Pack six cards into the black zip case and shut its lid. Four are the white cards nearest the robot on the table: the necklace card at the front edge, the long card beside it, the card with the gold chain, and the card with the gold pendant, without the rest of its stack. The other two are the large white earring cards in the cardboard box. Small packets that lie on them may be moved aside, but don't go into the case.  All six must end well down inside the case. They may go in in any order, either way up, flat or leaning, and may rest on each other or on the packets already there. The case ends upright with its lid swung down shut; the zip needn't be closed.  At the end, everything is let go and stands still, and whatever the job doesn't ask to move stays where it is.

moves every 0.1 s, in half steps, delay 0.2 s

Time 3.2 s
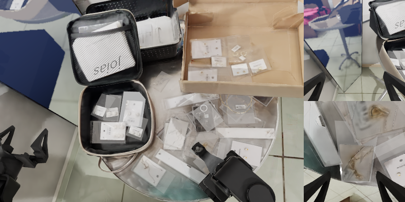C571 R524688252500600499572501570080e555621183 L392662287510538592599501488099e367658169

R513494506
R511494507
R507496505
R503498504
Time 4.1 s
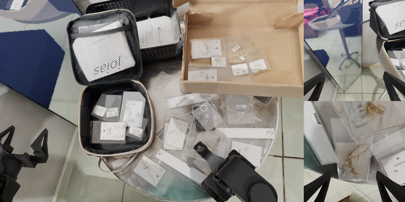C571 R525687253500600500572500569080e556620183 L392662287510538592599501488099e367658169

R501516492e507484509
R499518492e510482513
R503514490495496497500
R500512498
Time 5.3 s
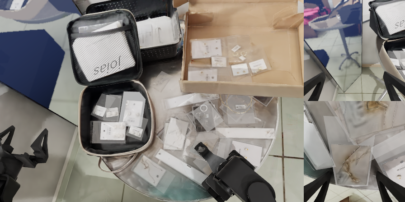C571 R526690253501600500572499569080e557617186 L392662287510538592599501488099e367658169

R495504497
R495502497
R495502497
R495502497
R497502496
R497502496
R497502496500498500495
R498502498500498500495
R500502500500500500491
R500500502500502500491
R500500502500502500491
R503500504502502500491
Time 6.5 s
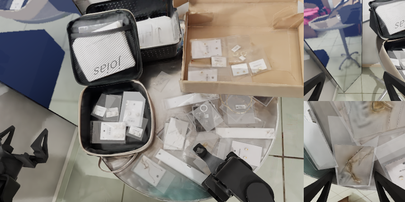C571 R525691252501600499571500570068e557617186 L392662287510538592599501488099e367658169

R503500504500500500491
R504500501500500500491
R504500501500502500491
R504500501500502500491
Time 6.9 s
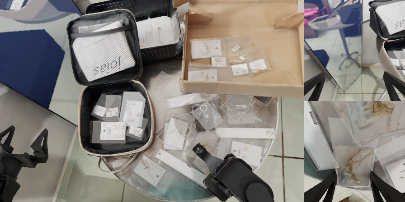C571 R525691252500600500571500570055e557617186 L392662287510538592599501488099e367658169

R502500502500502500491
R504500501500502500495
R502500502500500500495
R500500500500500500495
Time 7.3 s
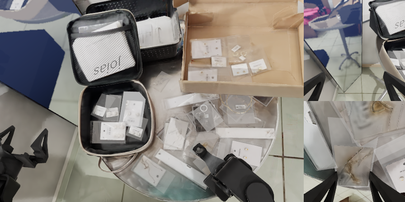C571 R525691253500600500572500570054e557617186 L392662287510538592599501488099e367658169

R502500500500500500506
hold
hold
R498478500
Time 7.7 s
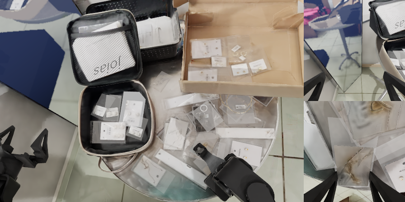C571 R525691253500600500572500570054e557617186 L392662287510538592599501488099e367658169

R498456500
R481422511502502502500
R469392521506506501500
R439384543510506501500e509460537
R420390548510504503500e500460557
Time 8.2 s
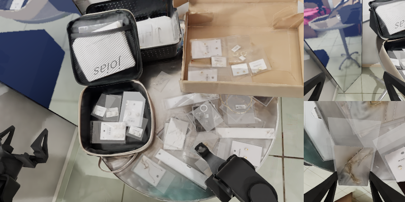C571 R524681252501600495576502565054e558614187 L392662287510538592599501488099e367658169

R417426542508498499500
R412466535506498501500
R402488532503498504500e465494570
R431484524503494504500e482478555
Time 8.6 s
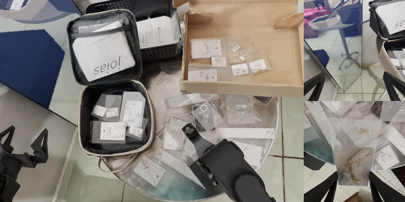C571 R513668260501600498581500558054e557610195 L392662287510538592599501488099e367658169

R441478529504496501500
R433488528502502500500
R406494534502498502500e453498567
R433492528e469482555
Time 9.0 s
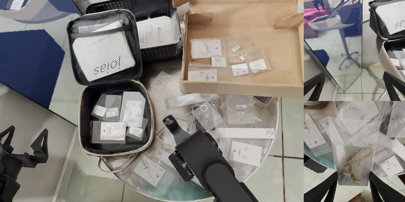C571 R501667264501600498583500556054e552609204 L392662287510538592599501488099e367658169

R450488529502500500500
R444494530502506500500
R416496534502502502500e446488564
R433492524e463472556
